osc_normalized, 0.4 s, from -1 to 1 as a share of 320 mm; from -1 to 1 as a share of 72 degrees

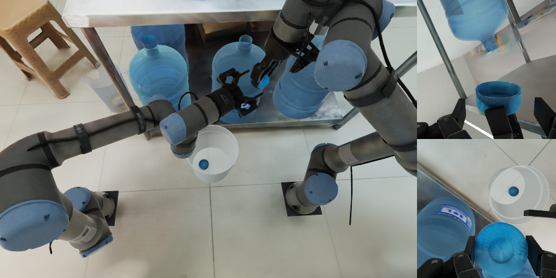R 284 -216 643, 2 14 -99, -65 76 9, 56. L 271 -190 641, 57 -81 -13, 78 49 39, 76. Camera -167 -26 1181, 43 -2 -90, -5 -100 0

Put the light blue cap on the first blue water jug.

[0.000, 0.000, 0.000, 0.000, 0.000, 0.000, 0.08, 0.043, -0.061, -0.008, 0.000, 0.000, 0.000, -0.73]
